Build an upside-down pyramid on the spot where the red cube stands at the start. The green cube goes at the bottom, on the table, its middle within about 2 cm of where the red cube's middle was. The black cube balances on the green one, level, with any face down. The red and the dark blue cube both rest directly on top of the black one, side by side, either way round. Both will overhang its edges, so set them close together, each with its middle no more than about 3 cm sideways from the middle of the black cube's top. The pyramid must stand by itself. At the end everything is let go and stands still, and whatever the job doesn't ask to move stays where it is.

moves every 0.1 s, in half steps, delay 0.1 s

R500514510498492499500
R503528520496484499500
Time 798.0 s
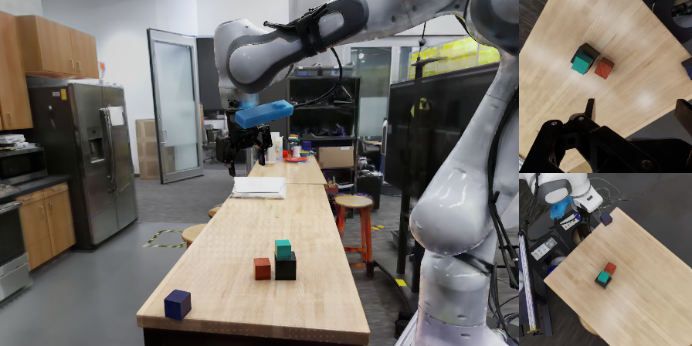C511 R493539449509597522420520443088e591461376

R504560545491464499500
R508588567488448499500
R509618583484434498500
R509636590481424499500
R507648586480420498500
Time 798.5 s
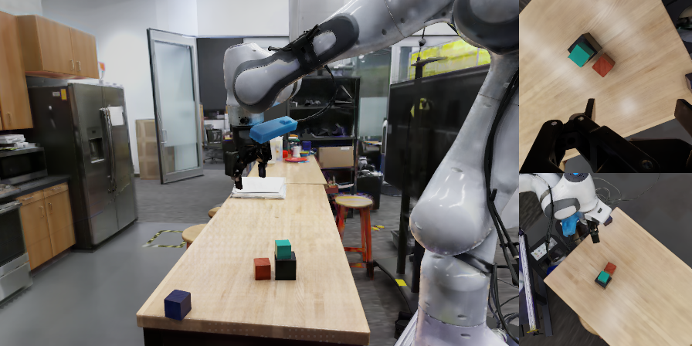C511 R496554461505598518441517421088e587461382

R504652584478416499500
R499654576478416499500
R496654574478414499500
R493656564480420500500
R488658561481424499500
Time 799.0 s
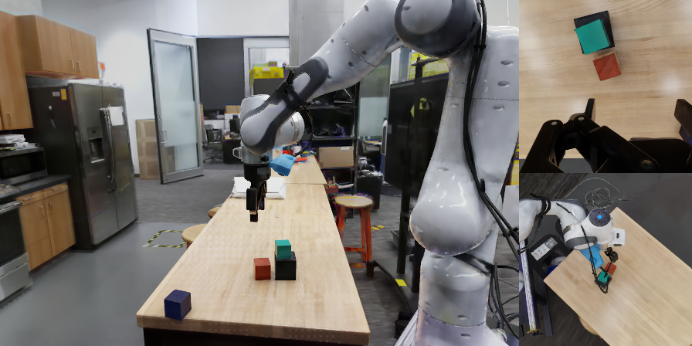C511 R500583475501600505488505401088e575463398

R484642553487446501500
R480626548493468503500
R482594539498484503500
R483566530500492503500
R485532524500496503500
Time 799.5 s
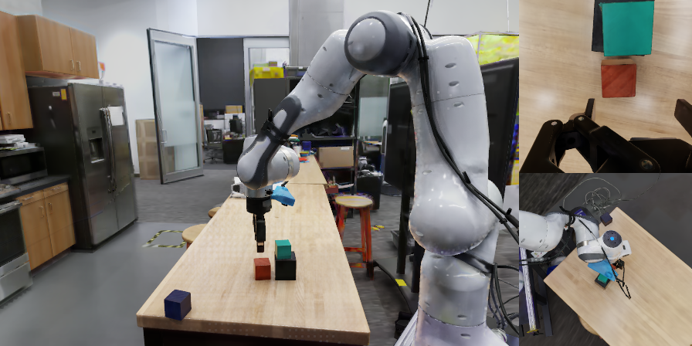C511 R500607480502600500509499400088e563469412

R486510519
R487496518
R488492516
R489492515
R491494513
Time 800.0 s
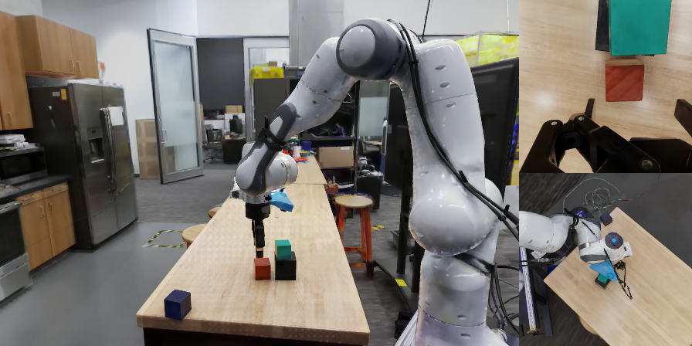C511 R499609481502600500510500400088e561471414

R492496511
R496498509
R496502505
R499502502
hold
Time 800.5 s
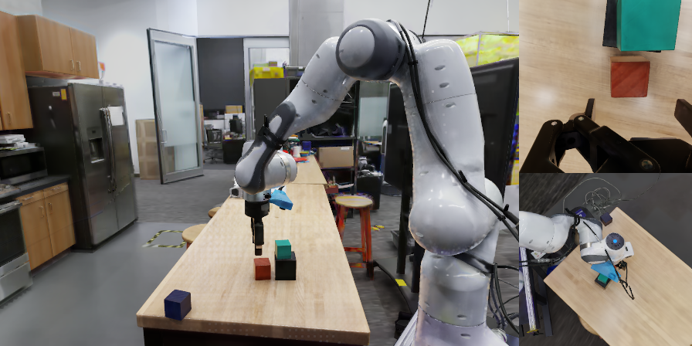C511 R498608483501600500511500401088e560471414

hold
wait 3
R504516501
R508530503
R509556501
R509576501
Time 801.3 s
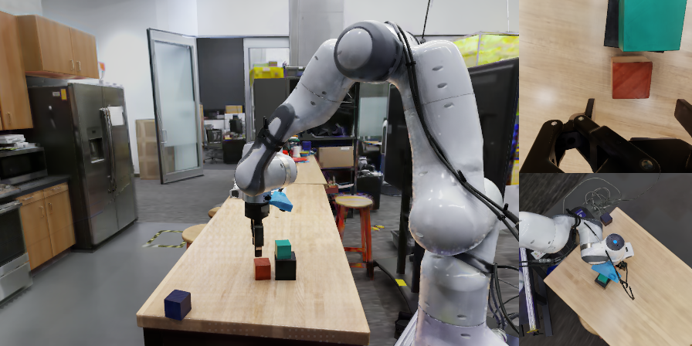C511 R498611484500600500510500401088e559473416

R508578499
R507570497
R502550497
R500534497
R498518499499498502460
